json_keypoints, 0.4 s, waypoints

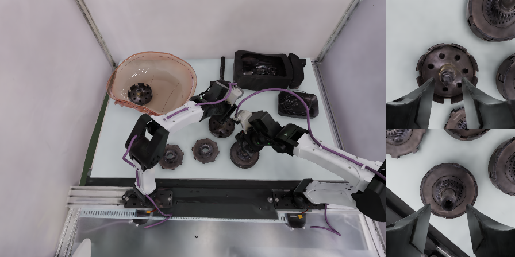R 199 -103 126, 40 40 -83, 71 -70 0, 53. L 348 -16 106, 40 -51 -76, -78 -63 1, 39. Camera -156 64 950, 46 6 -88, 2 -100 -6
{"right": {"points": [151.2, -150.3, 225.0, 172.8, -77.1, 125.5, 224.5, -128.2, 125.7]}, "left": {"points": [299.2, 45.7, 197.5, 324.8, -34.2, 106.7, 370.7, 2.9, 106.3]}}

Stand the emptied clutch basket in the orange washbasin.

{"right": {"points": [153.6, -146.6, 192.8, 176.8, -70.7, 95.5, 229.3, -122.4, 95.7]}, "left": {"points": [303.7, 43.8, 177.7, 333.4, -35.4, 88.5, 374.5, -2.1, 88.3]}}
